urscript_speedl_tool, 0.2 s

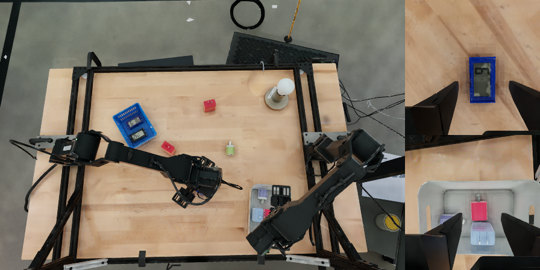R 252 871 -32, 26 97 0, -9 2 -100, 44. L -11 959 68, 18 97 -15, -57 -2 -82, 58. Camera 996, 1 97 26, 100 -1 0

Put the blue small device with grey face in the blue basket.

speedl(in_tool([0.000, 0.000, 0.000, 0.00, 0.00, 0.00]), a=5) # right
rq_move(115) # right
speedl(in_tool([-0.001, -0.008, 0.042, 0.00, 0.00, 0.00]), a=5) # left
rq_move(67) # left
